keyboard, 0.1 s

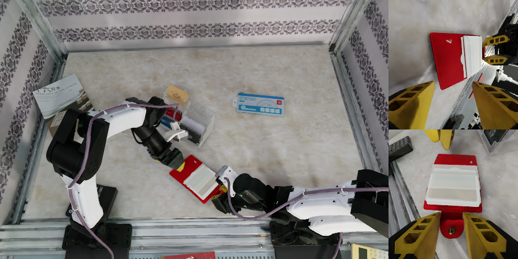R 45 914 279, -66 68 33, 61 21 77, 37. L -95 888 366, 51 75 -42, 55 -66 -52, 62. Camera 942, -3 87 49, 100 4 0

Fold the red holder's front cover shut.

R> x10 L> x1
